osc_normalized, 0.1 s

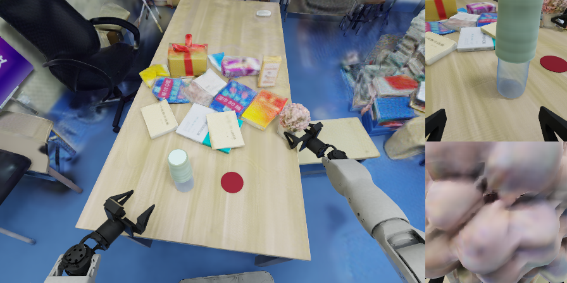R 694 -351 50, 86 51 -9, 51 -86 1, 89. L 398 266 137, 77 -58 -27, -60 -80 -1, 89. Base. Head -5 56. Camera 164 55 799, 55 -5 -83, -9 -100 0

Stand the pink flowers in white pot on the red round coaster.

[-0.001, -0.003, -0.003, 0.000, -0.005, -0.001, -0.99, 0.000, 0.000, 0.000, 0.000, 0.000, 0.000, -1.00, 0.000, 0.000, 0.000, 0.000, 0.000]
